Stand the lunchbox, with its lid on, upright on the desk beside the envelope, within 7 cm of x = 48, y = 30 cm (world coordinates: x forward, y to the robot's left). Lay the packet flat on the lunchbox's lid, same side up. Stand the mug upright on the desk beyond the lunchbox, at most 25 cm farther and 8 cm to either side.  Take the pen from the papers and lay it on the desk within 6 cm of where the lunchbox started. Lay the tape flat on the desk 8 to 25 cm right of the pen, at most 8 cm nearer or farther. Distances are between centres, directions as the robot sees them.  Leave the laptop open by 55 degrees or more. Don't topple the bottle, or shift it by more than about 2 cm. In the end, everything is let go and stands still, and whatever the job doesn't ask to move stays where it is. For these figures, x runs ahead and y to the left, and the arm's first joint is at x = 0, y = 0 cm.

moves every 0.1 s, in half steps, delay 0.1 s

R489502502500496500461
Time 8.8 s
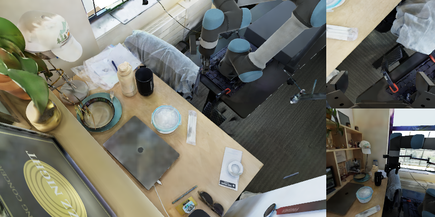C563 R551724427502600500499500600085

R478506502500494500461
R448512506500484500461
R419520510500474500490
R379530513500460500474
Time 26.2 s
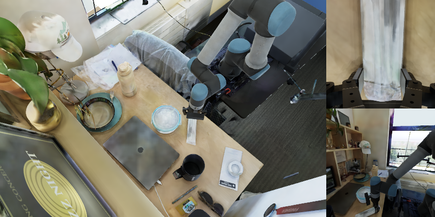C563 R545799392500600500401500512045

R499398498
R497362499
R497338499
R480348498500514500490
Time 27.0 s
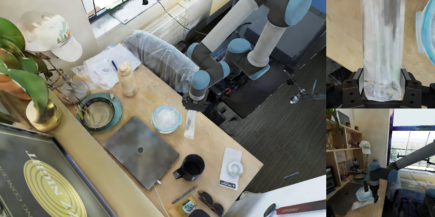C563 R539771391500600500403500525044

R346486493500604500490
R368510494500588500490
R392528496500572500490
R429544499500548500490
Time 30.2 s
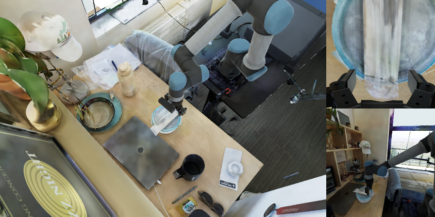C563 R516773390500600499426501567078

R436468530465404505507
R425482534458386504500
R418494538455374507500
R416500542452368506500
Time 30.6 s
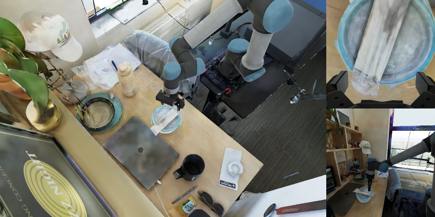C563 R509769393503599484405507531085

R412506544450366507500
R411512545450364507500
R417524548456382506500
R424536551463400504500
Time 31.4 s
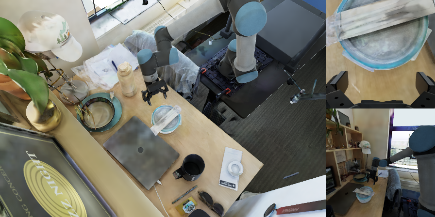C563 R493773402521591465413501450085

R490516511497494499500
R495512508
R496508505
R496508505
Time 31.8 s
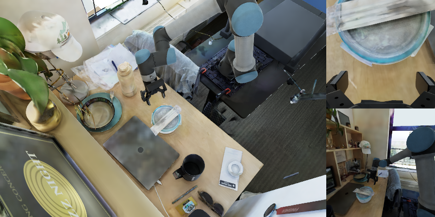C563 R492774403522591464415500448085

R498506504
R498504504
hold
hold
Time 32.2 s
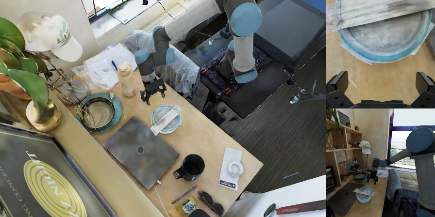C563 R492775404522591464415500448085

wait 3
R502508496
R504516495
R505544492
R506570491
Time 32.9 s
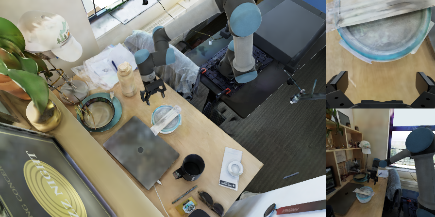C563 R491776404522591464415500448085

R508596490
R509616492
R511612491
R513604487
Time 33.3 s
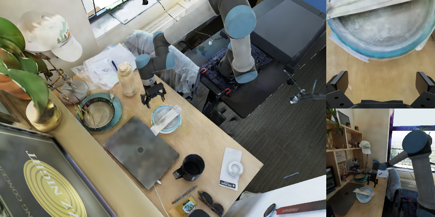C563 R491787403522591464415500448085

R522578475
R528554462
R532532457
R533518454
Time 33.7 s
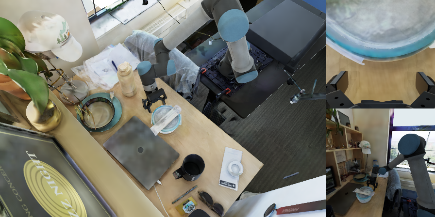C563 R493796400522591464415500448085

R533510454
R534506456
R541506449500490500500
R549504442500482500500
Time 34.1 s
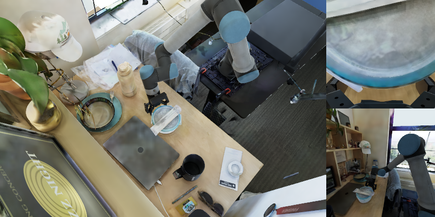C563 R496797395522591464415500448085

R567504429500470500500
R582504419500460500500
R597504413502452499500
R606504409502448499500
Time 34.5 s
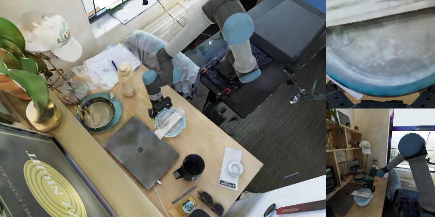C563 R504797387526591467422500438085

R615502411502446499500
R618502414500444500500
R622502420500450500500
R626502426500456500500
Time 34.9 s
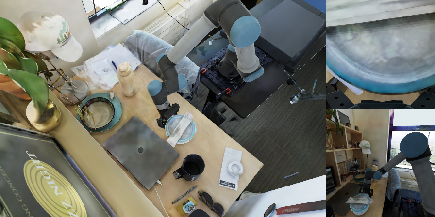C563 R517797377533591474437500422085

R630502432500468500500
R633500438500480500500
R636500443500488500500
R637498444500494500500
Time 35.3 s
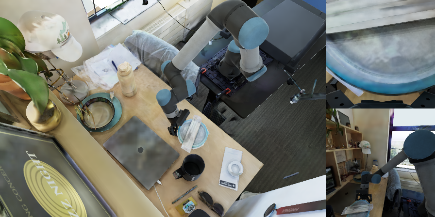C563 R532798369536591478447500415085

R627498451
R616496455
R591496465
R571496475
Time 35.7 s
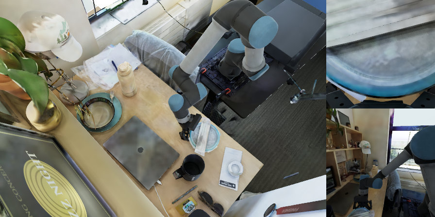C563 R546798363536591478448500414085

R546496483
R531496490
R520498495
R512498497
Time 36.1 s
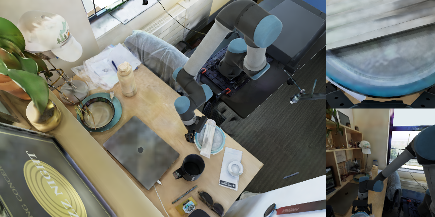C563 R551798361536591478448500414085

R509498499
R509498499
R506496499
R506498499
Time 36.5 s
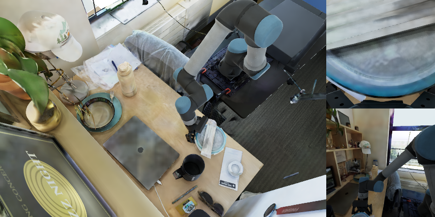C563 R551798361536591478448500414085

hold
hold
hold
hold
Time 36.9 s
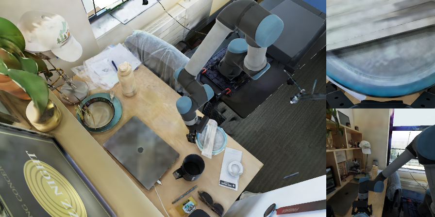C563 R552798361536591478449500414085

hold
R487496506
R478492511
R461480521
R444468532
R449442529
R456418524
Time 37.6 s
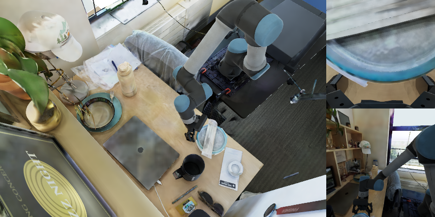C563 R548795363537591478449500414085

R470382516
R482354509
R500350496503504505460
R516356483508506509460
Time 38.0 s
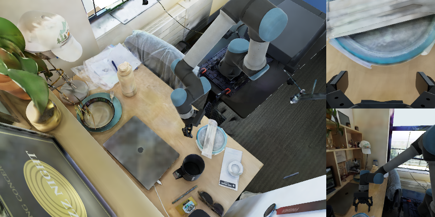C563 R546781365537591478449500414085

R545386463514514519460
R572416445521520527490
R604446420529526536472
R627468401534532545486
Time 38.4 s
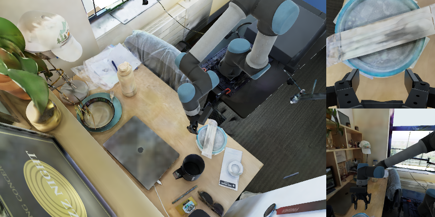C563 R552768360528594483444502417045

R642484383535534546500
R649494369534534547500
R647504354526526538500
R643510342520520530500
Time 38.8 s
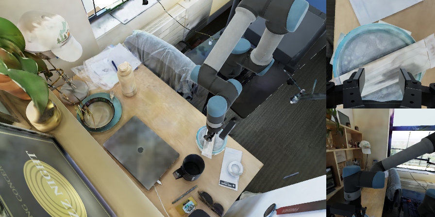C563 R569766346509600495433502426044

R631516338511512519500
R622520339507508512500
R603522355504504507500
R588520371
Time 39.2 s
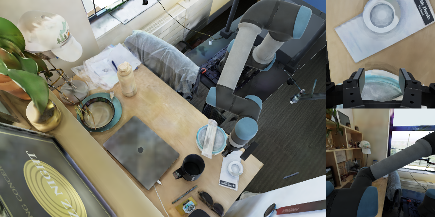C563 R585768327501600499429500430044

R566518401
R548516426
R530512453
R516510472
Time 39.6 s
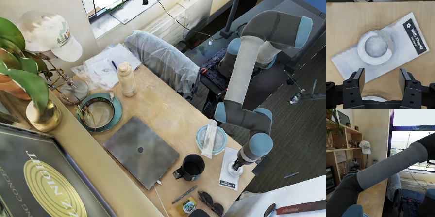C563 R593769315500600500429500430044

R507508484
R502508492
R500506496
R498506497
